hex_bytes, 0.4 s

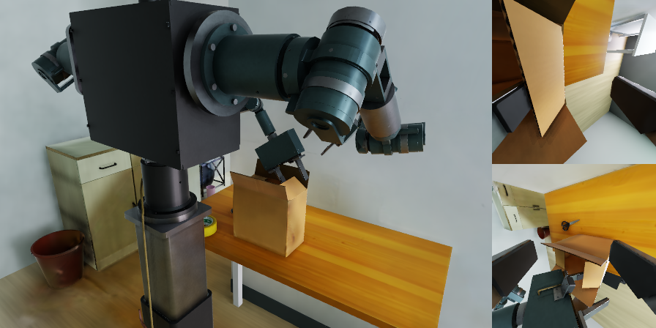R 249 325 1104, -45 82 34, 66 57 -49, 80. L 161 417 986, 45 82 -35, 65 -57 -50, 80. Base. Camera 685, 0 34 94, 100 0 0

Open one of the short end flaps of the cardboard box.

8008008008008008000008089977A87F7804805004800800800
